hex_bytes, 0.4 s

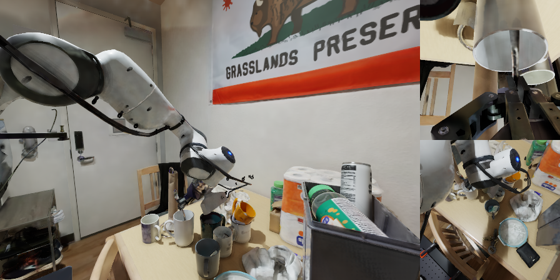R -122 372 684, -54 75 39, -60 -2 -80, 8. Camera 534, 0 12 99, 100 0 0

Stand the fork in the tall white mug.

8958068AB800800800FF6
